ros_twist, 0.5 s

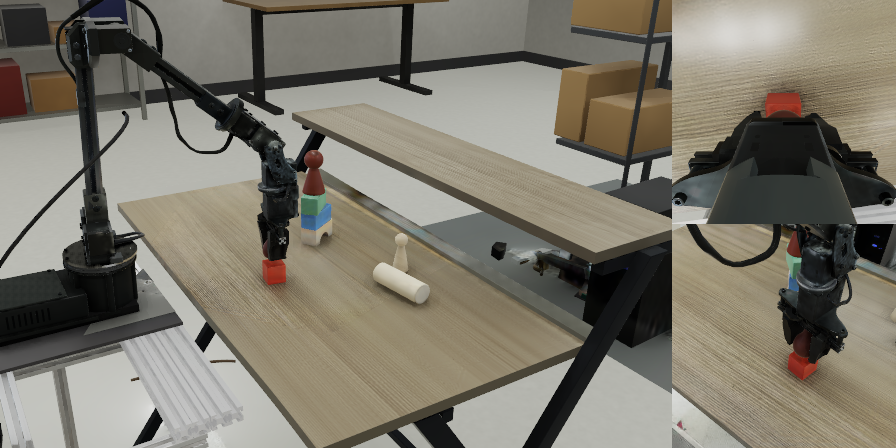R 242 -40 54, 0 0 -100, -18 -98 0, 31. Camera -170 -907 498, 47 79 -39, 86 -51 1

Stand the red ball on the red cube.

twist: {linear: {x: 0.001, y: 0.002, z: -0.019}, angular: {x: 0.00, y: -0.01, z: 0.04}}
gripper: {position: 0.000}
